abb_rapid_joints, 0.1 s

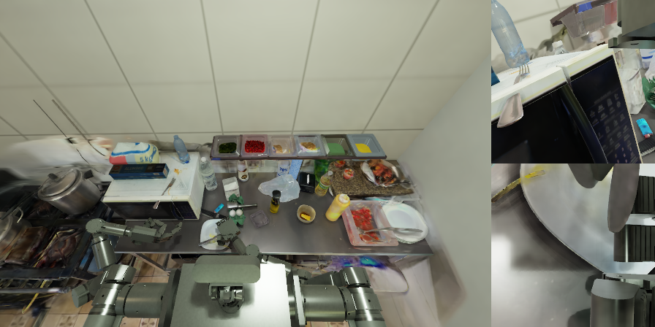R joints -93 117 -160 67 96 37 71, 367 118 77, -6 17 -98, -100 -8 5, 11, tips -60 -80 125, -61 -97 121, -35 -109 117, -6 -90 64. L joints -85 -43 -131 94 -119 -125 -22, 367 437 273, 93 2 -36, 2 -100 -1, 129, tips -62 47 147, -95 192 126, -73 218 120, -11 105 32. Camera -55 -61 1267, 64 3 -77, 2 -100 -3
T_ROB_R: MoveAbsJ [-93.0,116.8,-160.0,67.3,95.9,37.5,71.2], vmax, fine, tool0;
T_ROB_R: g_MoveTo 11.3;
T_ROB_R: Set_thumb [-60.2,-79.6,124.6];
T_ROB_R: Set_index [-60.7,-96.5,120.9];
T_ROB_R: Set_middle [-35.4,-109.3,116.7];
T_ROB_R: Set_ring [-5.6,-89.9,63.6];
T_ROB_L: MoveAbsJ [-85.1,-42.8,-130.8,93.7,-119.4,-125.3,-21.6], vmax, fine, tool0;
T_ROB_L: g_MoveTo 128.8;
T_ROB_L: Set_thumb [-61.6,47.0,146.6];
T_ROB_L: Set_index [-94.7,191.8,126.1];
T_ROB_L: Set_middle [-73.1,218.0,119.8];
T_ROB_L: Set_ring [-11.1,104.8,32.2];

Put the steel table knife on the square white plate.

T_ROB_R: MoveAbsJ [-89.1,118.3,-160.4,61.8,99.6,35.8,70.5], vmax, fine, tool0;
T_ROB_R: g_MoveTo 10.7;
T_ROB_R: Set_thumb [-60.2,-79.7,124.4];
T_ROB_R: Set_index [-60.6,-96.4,120.8];
T_ROB_R: Set_ring [-5.5,-89.9,63.8];
T_ROB_L: g_MoveTo 129.0;
